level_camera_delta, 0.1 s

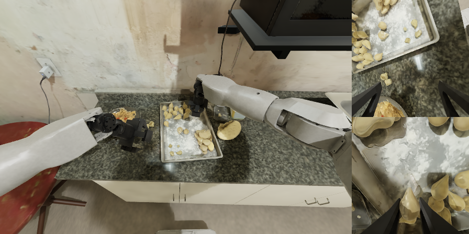R 117 633 556, -1 100 0, -97 0 23, 29. L -149 533 321, 41 88 25, -24 36 -90, 88. Base. Head 0 50. Camera 691, -1 77 64, 100 1 0

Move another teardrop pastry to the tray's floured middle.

R499499499500501500499 L500500500500500500501 B500500500
